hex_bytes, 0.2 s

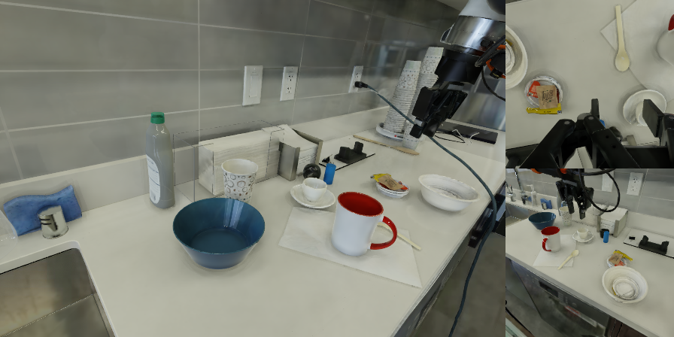R 385 156 569, -11 99 9, -86 -5 -51, 51. Camera 393, 3 43 90, 100 -8 0

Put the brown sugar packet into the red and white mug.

78B72791883883E7E769C
